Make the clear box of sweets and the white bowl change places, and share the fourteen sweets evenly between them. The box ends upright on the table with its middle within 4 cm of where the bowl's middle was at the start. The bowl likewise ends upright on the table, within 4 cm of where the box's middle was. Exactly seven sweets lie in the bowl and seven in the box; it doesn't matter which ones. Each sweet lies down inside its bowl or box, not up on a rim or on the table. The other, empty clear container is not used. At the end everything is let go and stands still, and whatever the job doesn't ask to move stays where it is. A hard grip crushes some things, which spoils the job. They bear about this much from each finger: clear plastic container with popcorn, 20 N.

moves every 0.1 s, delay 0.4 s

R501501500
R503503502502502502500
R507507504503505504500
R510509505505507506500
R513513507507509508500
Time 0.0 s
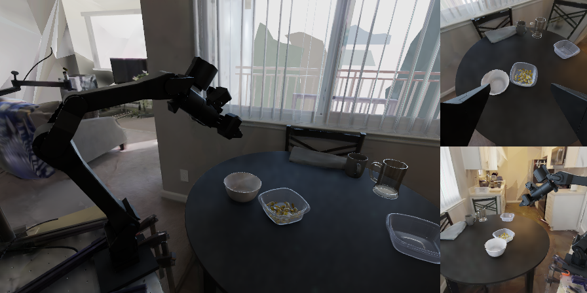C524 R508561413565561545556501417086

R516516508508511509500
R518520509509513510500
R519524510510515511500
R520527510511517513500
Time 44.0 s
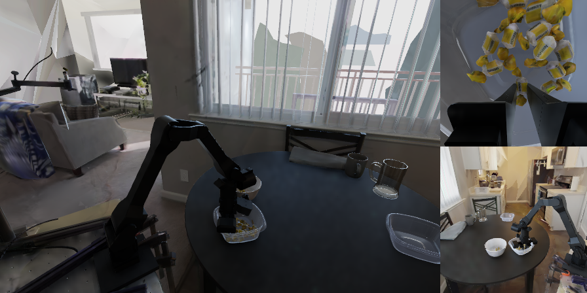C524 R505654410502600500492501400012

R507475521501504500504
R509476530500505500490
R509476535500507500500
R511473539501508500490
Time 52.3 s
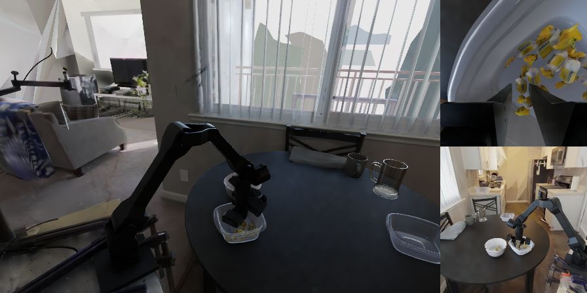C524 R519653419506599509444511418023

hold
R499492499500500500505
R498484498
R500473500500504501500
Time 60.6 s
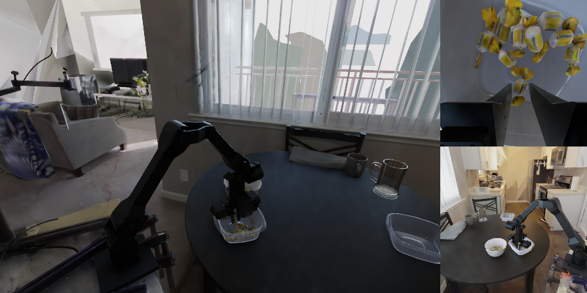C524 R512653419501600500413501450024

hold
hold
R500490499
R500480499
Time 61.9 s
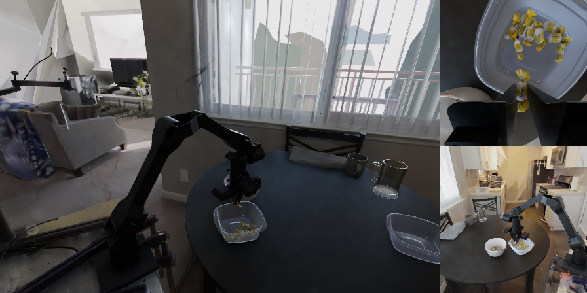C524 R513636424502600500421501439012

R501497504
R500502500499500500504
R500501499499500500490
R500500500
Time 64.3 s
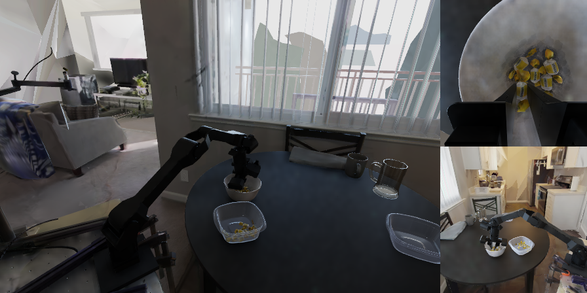C524 R523646466514598515466519408012

R500501501500500500490
hold
R500500500500500500504
hold
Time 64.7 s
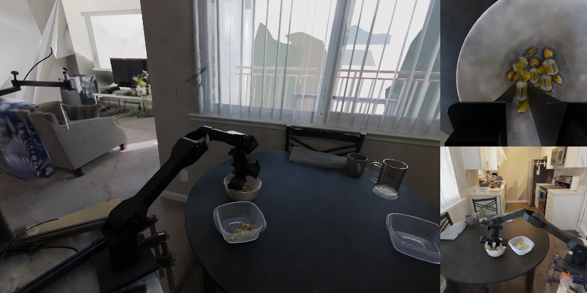C524 R523647466514598515466519408012

R500500499500500500514
R500497501500500500513
R499490495499499500509
R499482489498498501500
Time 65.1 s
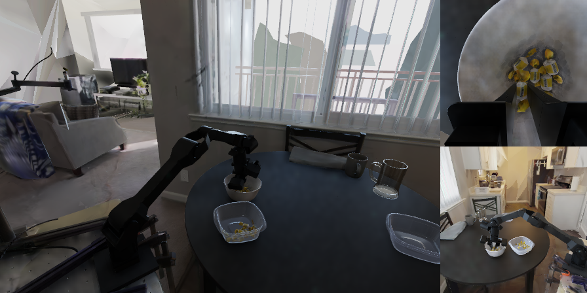C524 R523646466514598515466519408012

R498476481497496502500
R498470477496495502500
R498472480496496501500
R498478484497497501500
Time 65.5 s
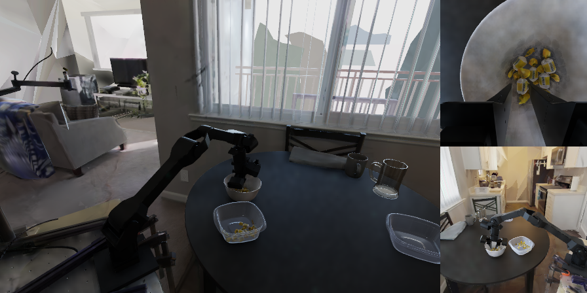C524 R522644465513598514467518407024

R499489492
R499496497
hold
hold
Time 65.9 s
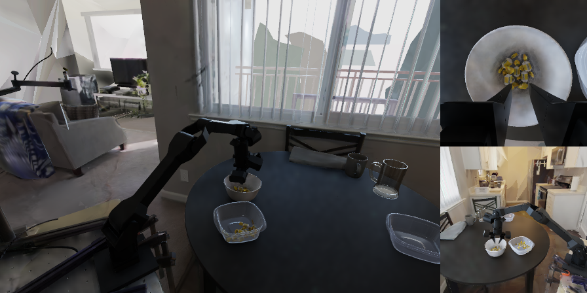C524 R522633457510599510472513405023

hold
hold
hold
hold
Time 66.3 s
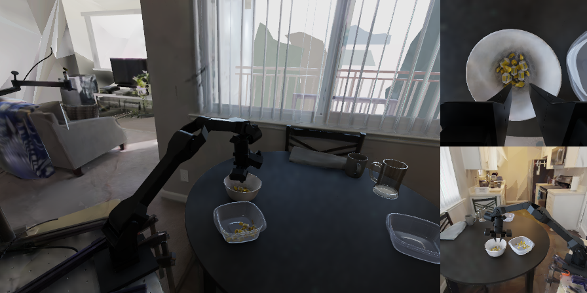C524 R522631456510599510472512405023

hold
R500500497
R502502488499500501500
R505503475497500501500
R506504462497500501500
R503506454497500502500
R500507449496500503500
R496508446496500503500
R491507447497500503500
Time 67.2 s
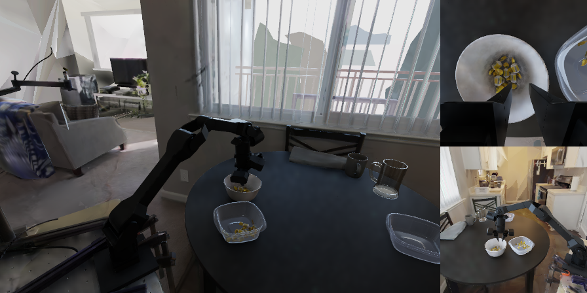C524 R522632449508599507472509404023

R489507450497500503500
R488507458498500503500
R489506469
R492504481499500501500
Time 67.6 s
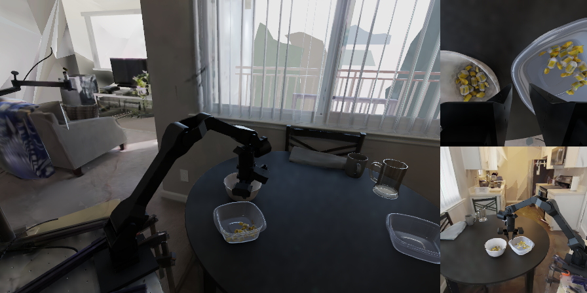C524 R522634429505600503472504404023

R497501492
hold
hold
hold
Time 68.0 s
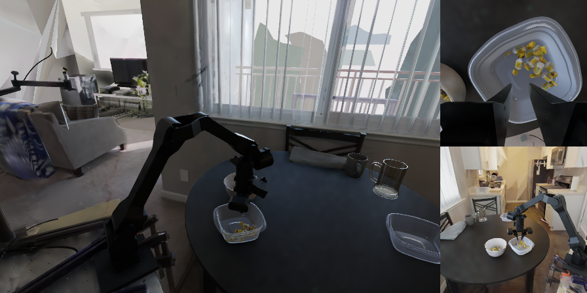C524 R517636413501600501472501404023

hold
R503506501500504500500
R505511501500508500500
R507514501500510500500
R507512501500508500500
R506512501500508500500
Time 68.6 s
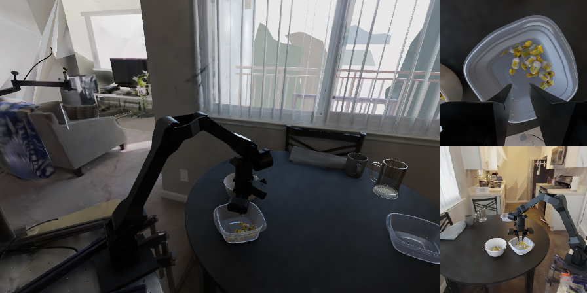C524 R517636412501600500472501404023

R505513501500508500500
R505515501500508500500
R505515502501508500500
R504511501501506500500
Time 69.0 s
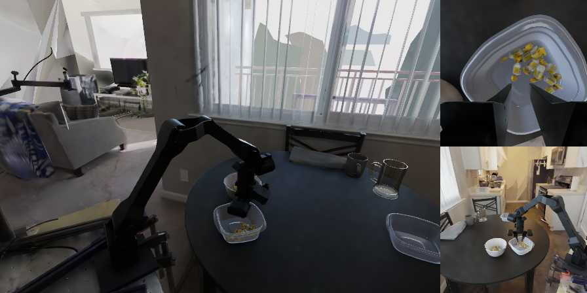C524 R519641413501600500461500408023

R502511500
R501513500
R501515501
R500516500
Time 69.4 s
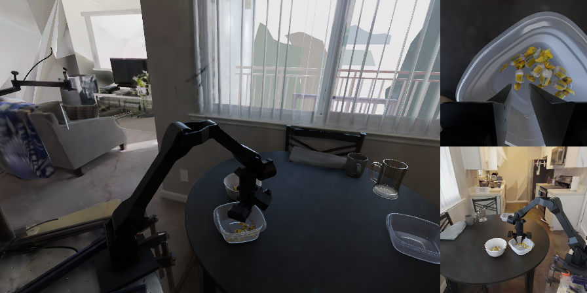C524 R521647413502600500451501413023

R500512500
R500507500500500500484
R500501500500500500483
R500500500500500500493
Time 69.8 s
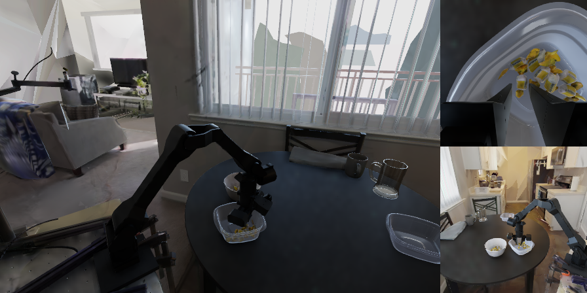C524 R522652414502600500450501413023

R500500500500500500495
R500500500500500501495
R500501500500500501495
R499491500
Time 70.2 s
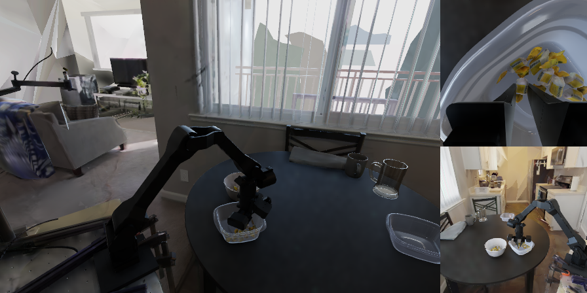C524 R522654414502600500450501413013

R499481500
R500470504500501499490
R500465508501503499490
R499469518501504499490
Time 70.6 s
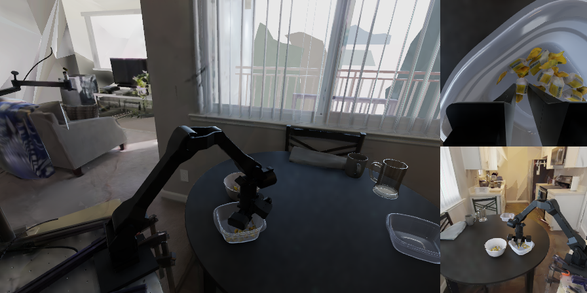C524 R522654413501600500450501414013

R499474525501504500490
R499472536501504500490
R498470541501505500490
R498469543501505499490
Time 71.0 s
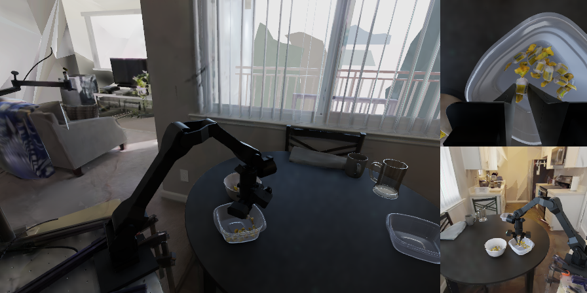C524 R521643416502600500448501414013

R497469543502505499490
R498475535501504500490
R498480527501504500490
R499491514
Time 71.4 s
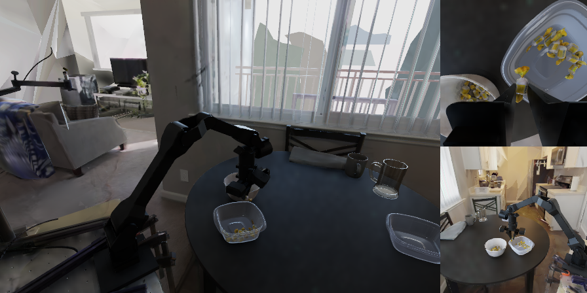C524 R521631430503600501443503418013

R500497505
hold
hold
hold
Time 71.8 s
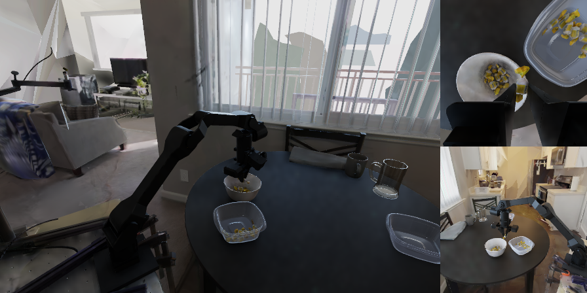C524 R520622443504600503439504421013

hold
hold
R501514508
R502547525
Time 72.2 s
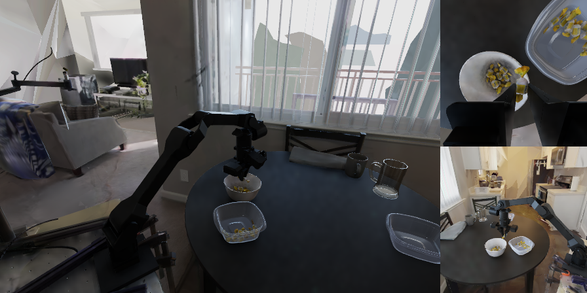C524 R520622444504600503438504421013

R500574538
R497566532
R498532514
R502505503
R502498500
hold
